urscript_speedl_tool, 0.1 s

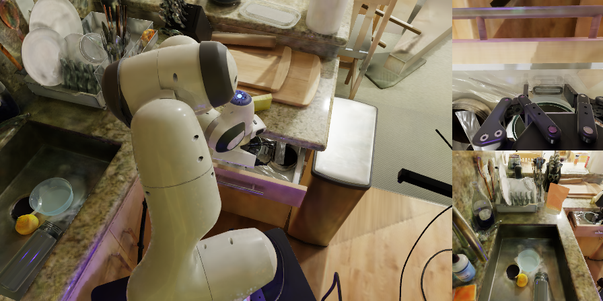R 49 949 667, 2 100 6, -96 0 29, 63. Camera 1003, 1 80 61, 100 -1 0

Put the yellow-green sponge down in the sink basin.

speedl(in_tool([-0.016, -0.002, -0.231, 0.00, 0.03, 0.14]), a=5)
rq_move(72)
